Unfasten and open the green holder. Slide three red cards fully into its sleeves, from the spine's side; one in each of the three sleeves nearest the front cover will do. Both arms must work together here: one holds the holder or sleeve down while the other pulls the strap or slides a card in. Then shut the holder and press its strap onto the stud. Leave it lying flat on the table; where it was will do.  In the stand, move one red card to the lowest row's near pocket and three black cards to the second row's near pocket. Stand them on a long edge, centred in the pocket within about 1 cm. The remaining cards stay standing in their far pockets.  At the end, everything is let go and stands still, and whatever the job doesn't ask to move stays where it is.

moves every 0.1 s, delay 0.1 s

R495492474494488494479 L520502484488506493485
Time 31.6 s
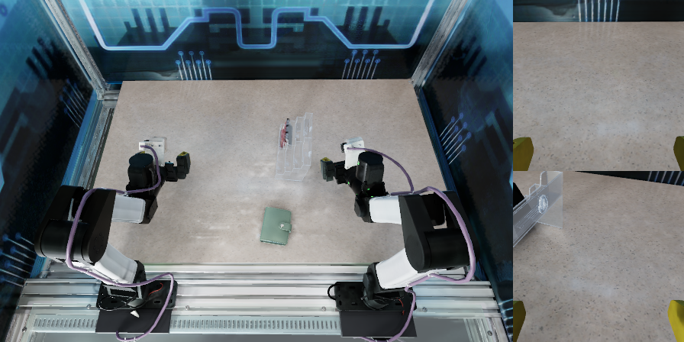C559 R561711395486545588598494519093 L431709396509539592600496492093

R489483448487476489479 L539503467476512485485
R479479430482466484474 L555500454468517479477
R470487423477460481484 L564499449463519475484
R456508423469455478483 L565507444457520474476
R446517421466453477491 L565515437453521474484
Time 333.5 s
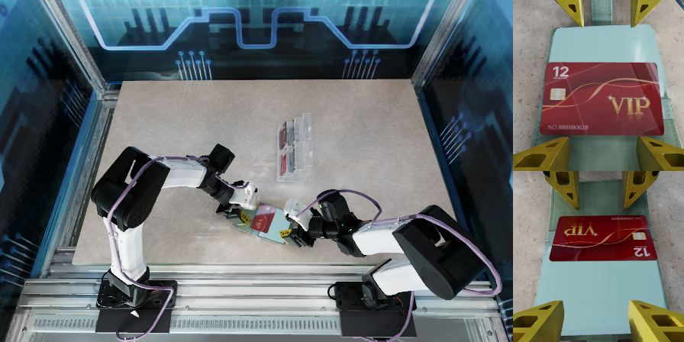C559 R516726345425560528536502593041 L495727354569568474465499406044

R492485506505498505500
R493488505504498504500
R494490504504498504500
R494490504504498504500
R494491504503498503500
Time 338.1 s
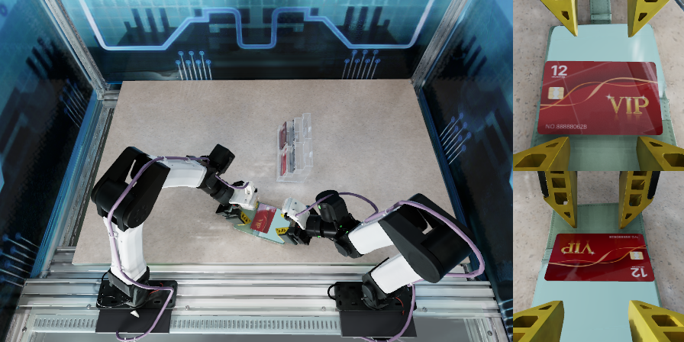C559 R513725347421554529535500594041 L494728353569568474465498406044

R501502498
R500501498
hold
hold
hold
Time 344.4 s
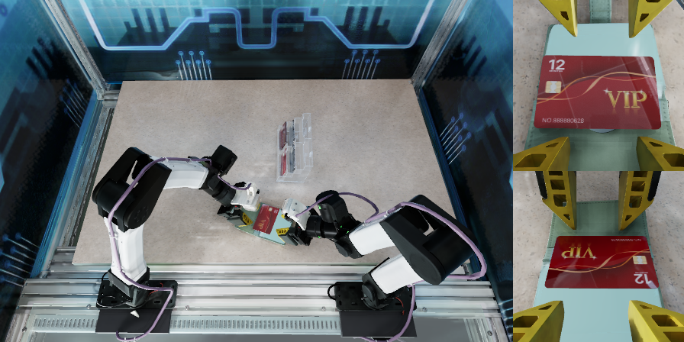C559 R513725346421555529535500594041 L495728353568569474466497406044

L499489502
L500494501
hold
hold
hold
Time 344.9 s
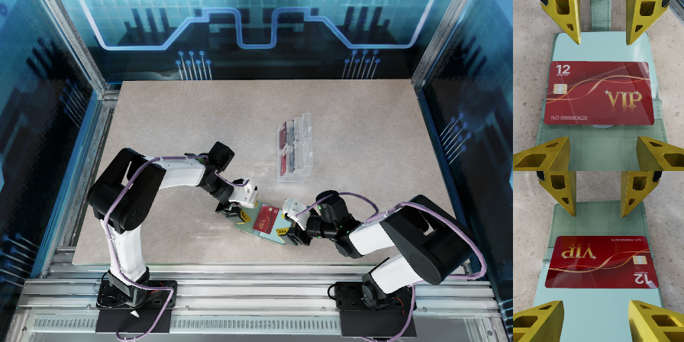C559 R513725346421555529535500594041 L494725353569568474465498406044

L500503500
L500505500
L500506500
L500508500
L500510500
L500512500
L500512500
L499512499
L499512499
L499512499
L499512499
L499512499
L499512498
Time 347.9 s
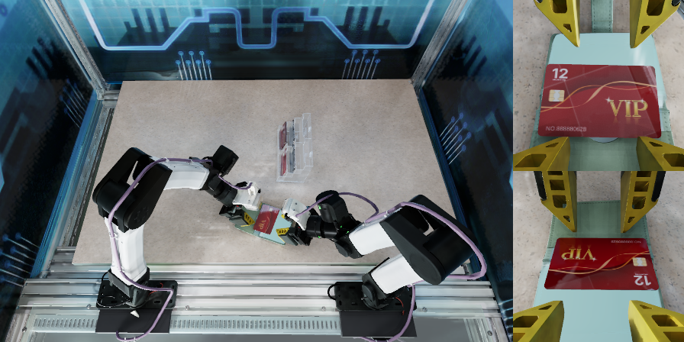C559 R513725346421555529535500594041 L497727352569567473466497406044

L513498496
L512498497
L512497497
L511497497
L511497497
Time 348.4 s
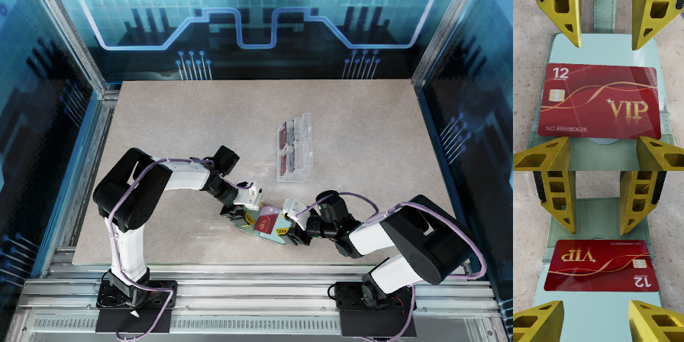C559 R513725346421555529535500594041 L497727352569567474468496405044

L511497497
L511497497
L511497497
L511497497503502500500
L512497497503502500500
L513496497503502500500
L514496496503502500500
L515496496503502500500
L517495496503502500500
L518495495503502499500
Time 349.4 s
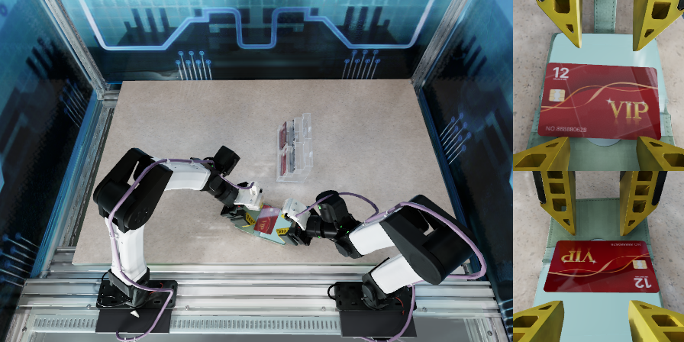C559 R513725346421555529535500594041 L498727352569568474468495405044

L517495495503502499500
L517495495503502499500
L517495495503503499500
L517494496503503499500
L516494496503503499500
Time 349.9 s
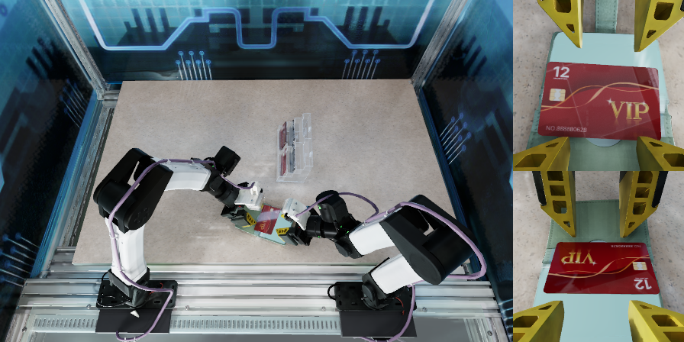C559 R513725346421554529535500594041 L498728352568568474469495405044

L516494496503503499500
L516494495503503499500
L516494496503503499500
L516493495503503499500
L516492495503503499500
L516491495503503499500
L516490495503503499500
L516488496503503499500
L516487495503503499500
L516487495503503498500
L516487495503503498500
L516487495503503498500
L516487495503503498500
L516487496503503498500
L516487495503503498500
L516487496503503498500
L516487495503503498500
L513488497503503498500
L509488498503503498500
L505488499503503498500
L502488500503503498500
L500488501503503497500
L497488502503503496500
L498488501502503496500
L497488501500502493500
L495489500498502490500
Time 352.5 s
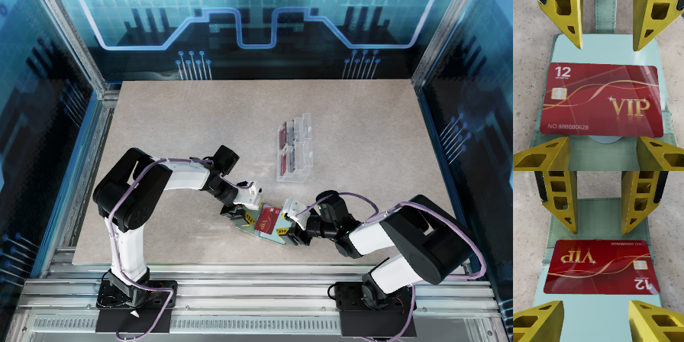C559 R513725346421554529535500594041 L498727353569567474467497406044

L495489499497502487500
L496491499496502485500
L499493498496502484500
L502495498496502484500
L503495498497502484500
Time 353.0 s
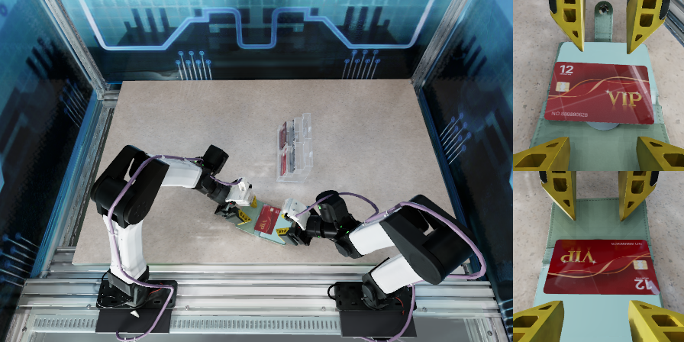C559 R513725346421554529535500594041 L495725353578555471468495405044

L505494499497502483500
L505493500499502487500
L504493500500502491500
L503493500501501494500
L502494500500501496500
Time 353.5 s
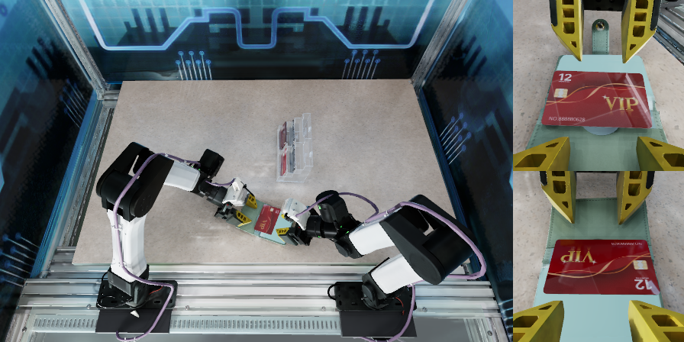C559 R513725346421554529535500594041 L495725353585543468466497406044

L501496500
L501496500
L501497500
L501498501
hold
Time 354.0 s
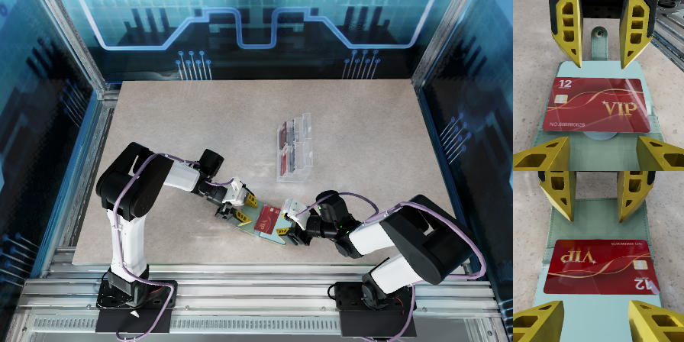C559 R513725346421554529535500594041 L495724352586540468466497406044

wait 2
L501501502
L501504501
L501505502
L501506502
L501506502
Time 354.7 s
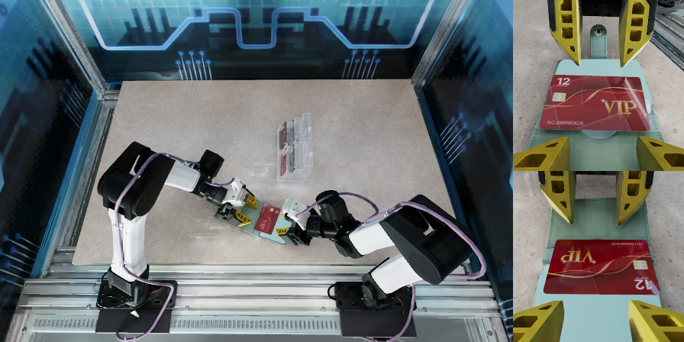C559 R513725346421554529535500594041 L495726352586540467466496406044

L501506502
L501504502
L501502501
hold
hold
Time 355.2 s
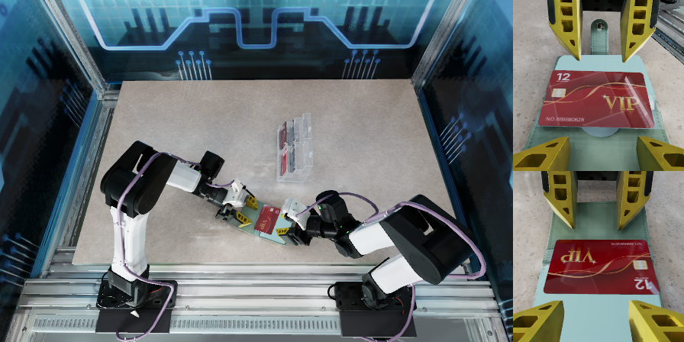C559 R513725346421554529535500594041 L496727353586540467466496406044

hold
hold
L502501499
L504501498
L506501497
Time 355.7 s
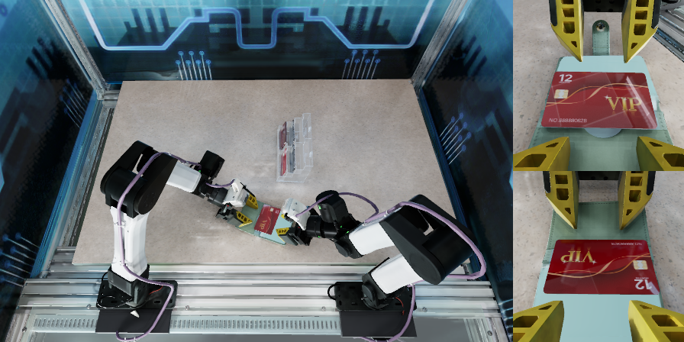C559 R513725346421554529535500594041 L496727353586540468466498406044

L507502496
L507501494
L507501492
L506501492498501501500
L506500492
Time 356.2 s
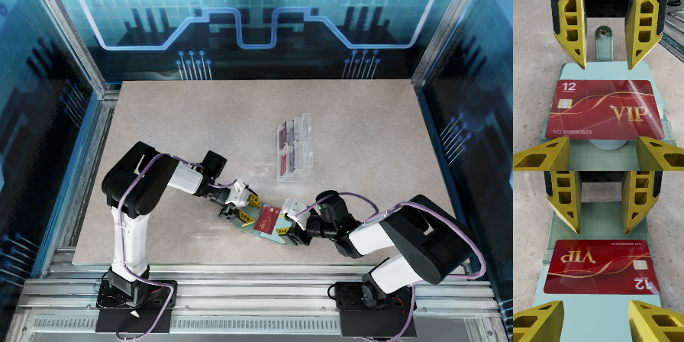C559 R513725346421554529535500594041 L498726353586539468466499406044

L507499493
L507500493
L508500493
L508500493
L506501494
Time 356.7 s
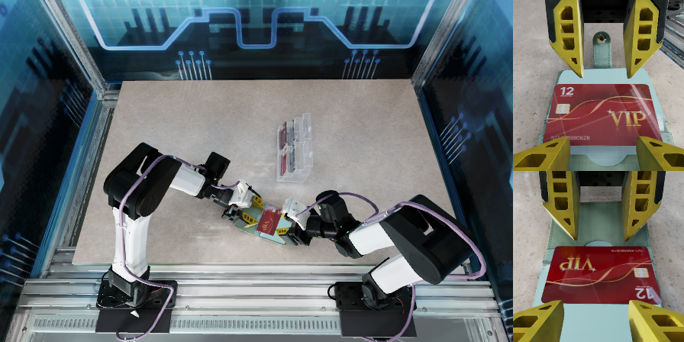C559 R513725346421554529535500594041 L500726352586538467465499406044

L503501495
L501502497
L500502497
L500502497
L500502497
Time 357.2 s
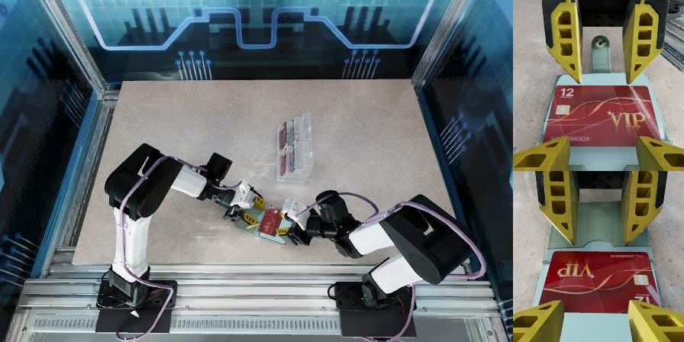C559 R513725346421554529535500594041 L501726351586537467464498407044

L500501498
L501500499
hold
hold
L499500502
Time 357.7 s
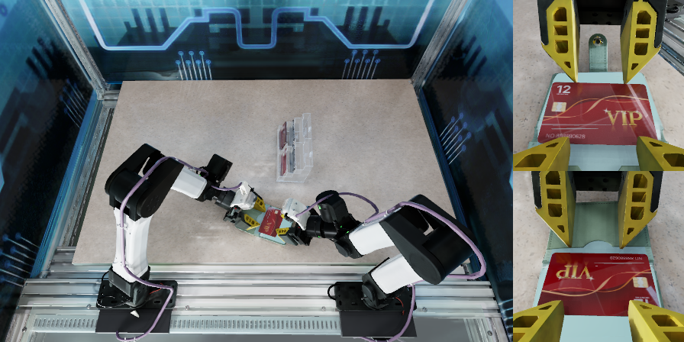C559 R513725346421554529535500594041 L501726350586538466465497406044

L498501503502498502500
L498502504502498502500
L498503504502498502500
L499501504
L500499503
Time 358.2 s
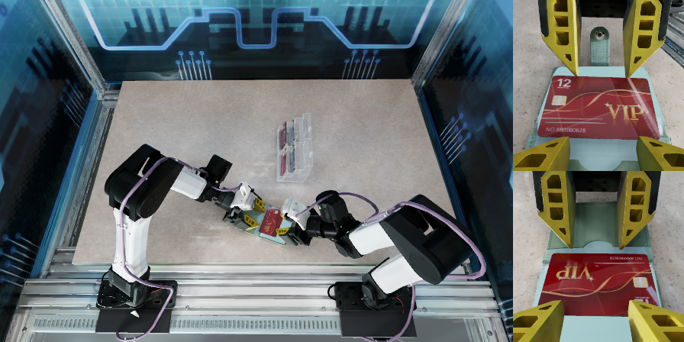C559 R513725346421554529535500594041 L501727350586540468466497406044

L501499502
L502499502
L504498501
L504498500
L505498500
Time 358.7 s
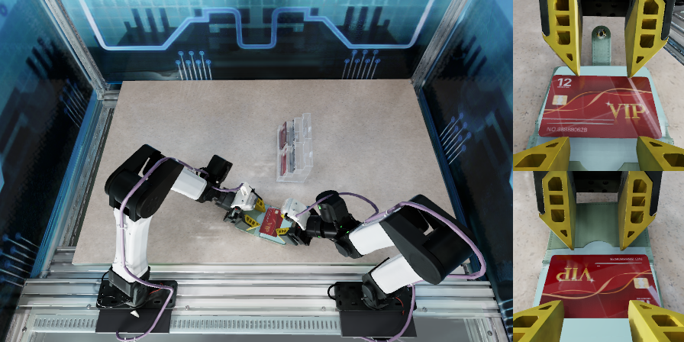C559 R513725346421554529535500594041 L502728351586541468467497406044

L504497500500501499500
L504497499
L505496499
L504496499
L503496500
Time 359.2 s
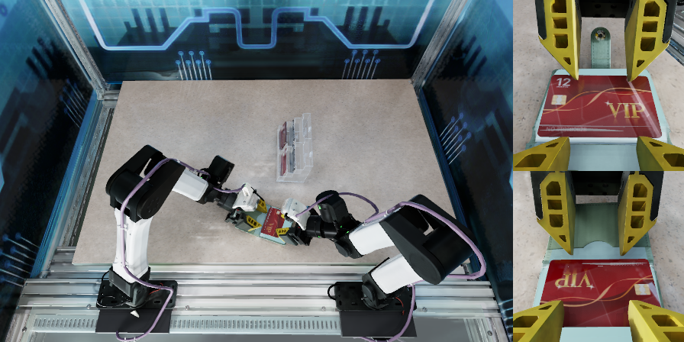C559 R513725346421554529535500594041 L503728350585541468466497406044

L502496501
L502496501
L502496501
L502497501
L502497501
L502497501
L502497501
L502497501
L502497501
L502497501
L502497501
L501497502
L501497502
L500498501
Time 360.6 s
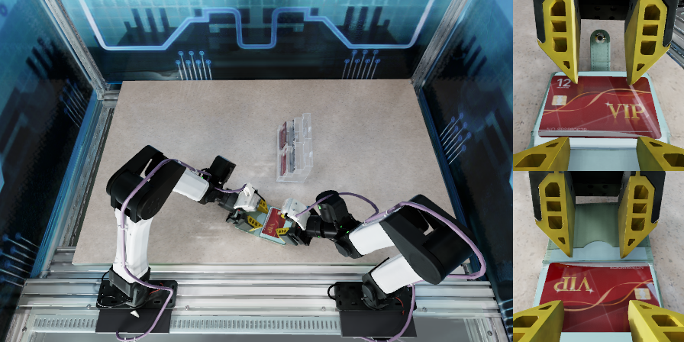C559 R513725346421554529535500594041 L503727350585541468466497406044

hold
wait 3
L500500499
L501500499
L502500498500500499500
L503500498
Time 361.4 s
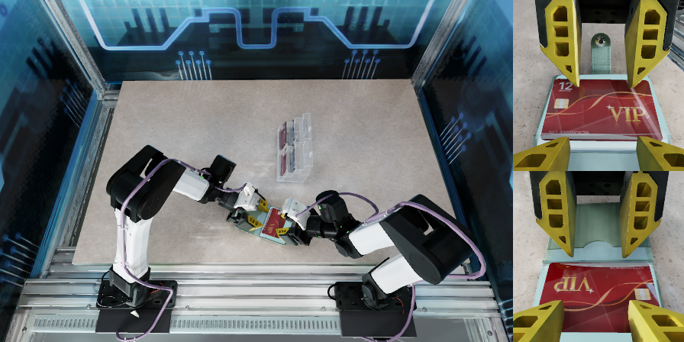C559 R513725346421554529535500594041 L504727350586540468466498406044

L502501498
L501502497
L500503496
L499503496
L499503496
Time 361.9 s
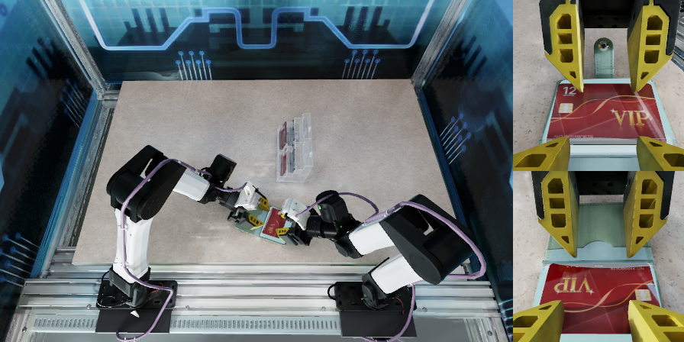C559 R513725346421554529535500594041 L504726351586539468466500406044

L499503496
L499503496
L499503496
L499503496
L499503496
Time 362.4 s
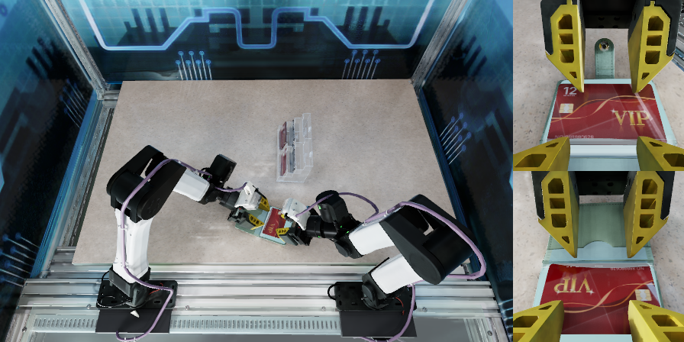C559 R513725346421554529535500594041 L504726351587539469466499406044

L499503496
L499503497
L499503497
L500502498
L500502498
L499502498
L499502498
L500502499
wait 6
L496500502
L493499504500499501500
R500495500 L492498505501499505500
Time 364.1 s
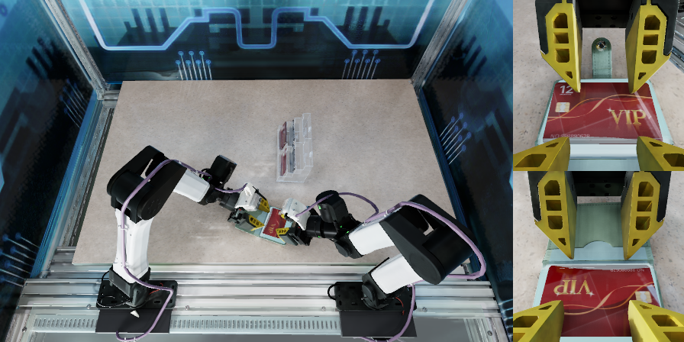C559 R513725346421555529535500594041 L504726350586539468466498406044

R500490500 L491495507504499507500
R507487498500500499493 L492492511507499510500
R512486497500499499493 L492490514509498512500
R520487495500499498482 L495490515511498513500
R522488495501498499485 L497490515512499511500
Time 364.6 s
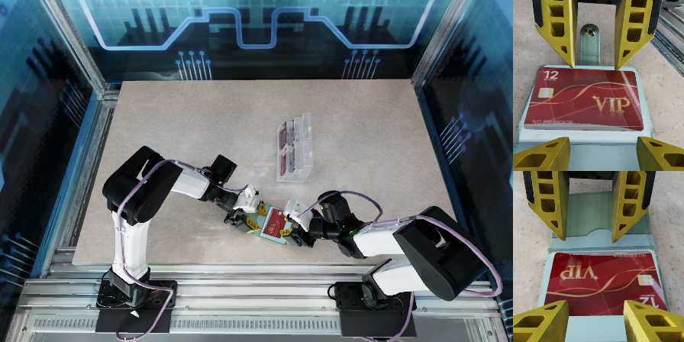C559 R517725345425559528537502593032 L501727348581548466465492407044

R516488493502497501492 L498491515512499509500
R509493493503495503489 L499492516512499509500
R503496494504494504489 L500492517512498510500
R499493500505495506494 L501490518512498507500
R494490504507495507500 L501491518511498506500
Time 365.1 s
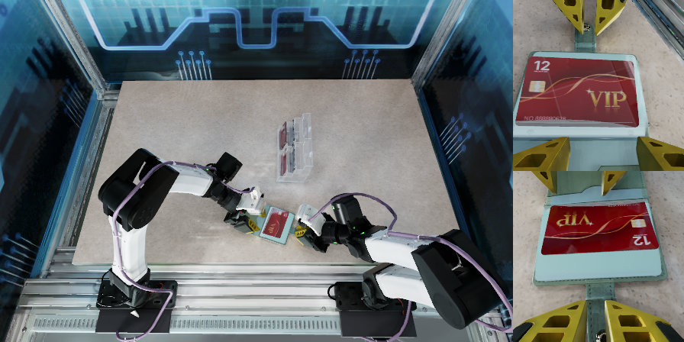C559 R525728341429565527539503592010 L501728347573559467465491407044

R493491506507496507500 L500491518510498505500
R493494506507497506500 L501492518510498505500
R495494505506497505500 L501492518510498503500
R496497505505498504500 L501492518510498502500
R497500504504499503500 L501493518509498501500
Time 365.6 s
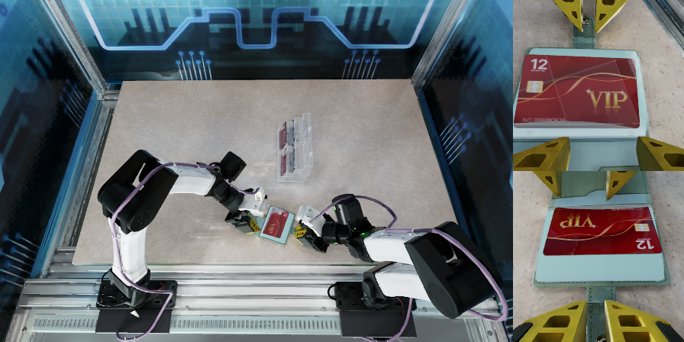C559 R525728341426562527535502594010 L501728347569565468465491407044

R497503504504499503500 L502493518509498500500
R498501503503500502500 L501493518508498500500
R499500503 L501493518508498500500
R501501503 L502493518508498500500
R501502502 L502493517508498500500
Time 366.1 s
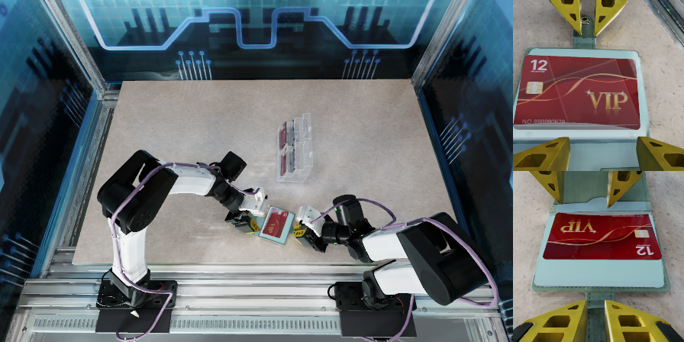C559 R524728342424558527534501594010 L501728347568566469465492407044

R501501502 L501494516508498500500
R502501502 L501494513506499499500
R502502502 L501494509505500498500
R502502501 L502494506503500498500
R502502501 L502495503
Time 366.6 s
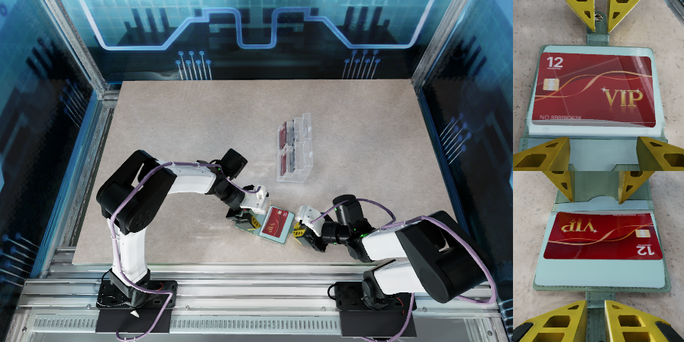C559 R524728342423558527534501594010 L501727350567569473466497406044

R502502501 L501496502
R502502502 L501498501
R502502501
R502502501
R502502502
R502502501
R502502501
R502502502
R502502501
R502502501 L503499500
R502502501 L505499501
R502502502 L508499500
R502502502 L509500498
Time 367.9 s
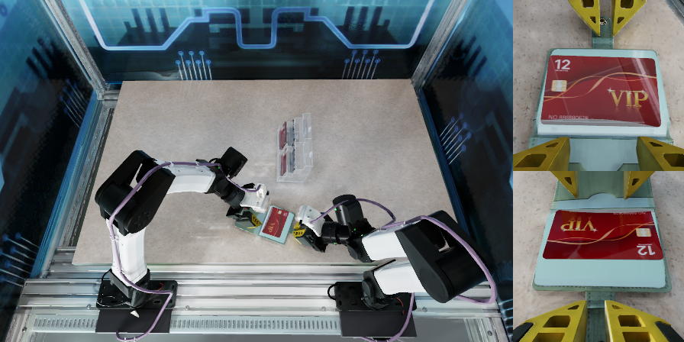C559 R524728342423558527534501594010 L502726351568569475466499406044

R502502501 L509502495
R502502501 L509504494
R502502502 L507505493
R502502501 L505505495
R502502501 L503506496
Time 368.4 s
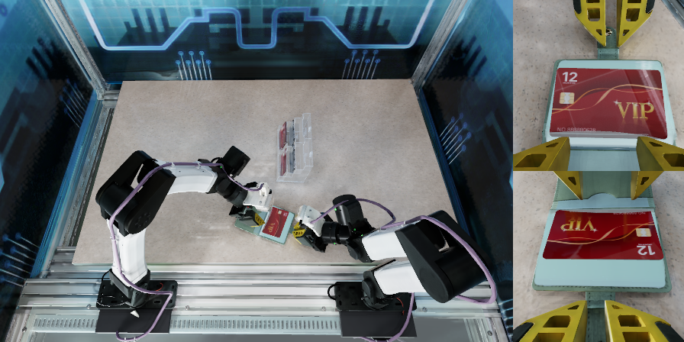C559 R524729342423558527534501594010 L504725351569568475466500406044

R502502502 L503506496
R502502502 L502506496
R502502501 L502506496
R502502501 L502506496
R502502502 L501506497
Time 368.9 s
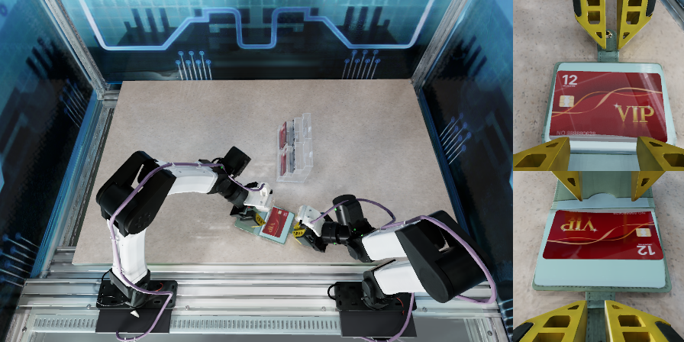C559 R524729342423558527534501594010 L505725351569568475467500406044

R502502501 L500506498
R502502501 L499506499
R502502501 L499506499
R502502501 L499504499
R502502501 L499502499
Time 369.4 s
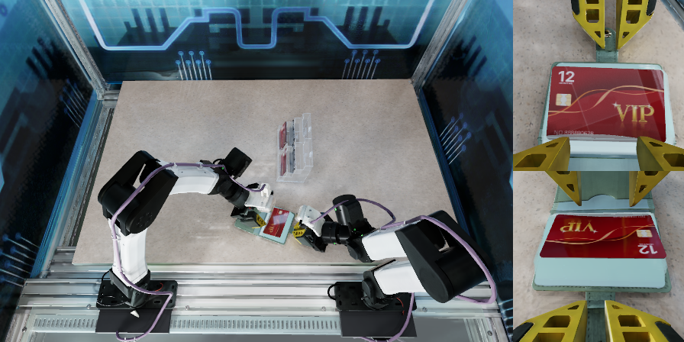C559 R524728342423558527534501594010 L505726351569568475467499406044

R502502501
R502502501
R502502501
R502502501 L500501499
R502502501 L501501499
R502502501 L502501499
R502502502 L503501498
R502502501 L503501499
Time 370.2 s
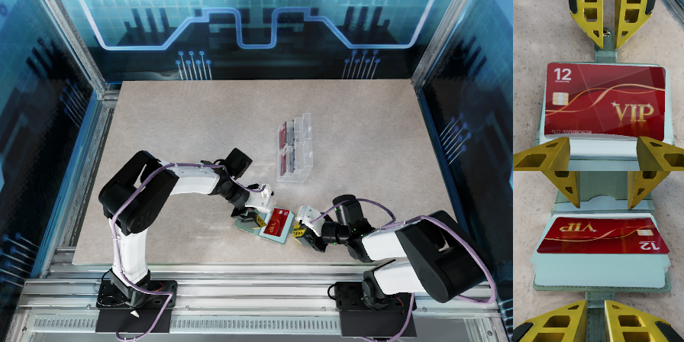C559 R524728342423558527534501594010 L505726350569568474467498406044

R502502501 L502501500
R502502501 L501501501
R502502501 L501501502
R502502501 L501501502
R502502501 L501501502
